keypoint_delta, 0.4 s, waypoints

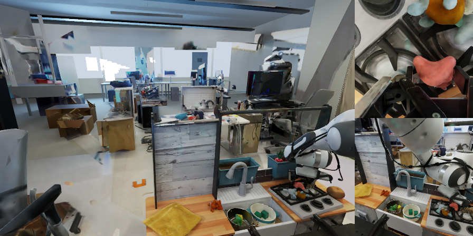R 723 664 826, 5 99 12, -92 0 38, 61. Camera 711, 0 28 96, 100 0 0

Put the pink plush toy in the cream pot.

R500497501495499502504499498
